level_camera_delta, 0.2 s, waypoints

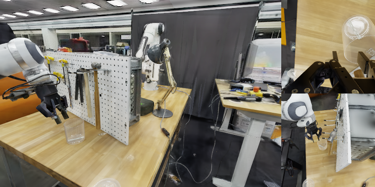R -336 297 550, 40 91 -8, 19 1 98, 40. Camera 433, 1 29 96, 100 -3 0

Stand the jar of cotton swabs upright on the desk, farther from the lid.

R517541499500500499501
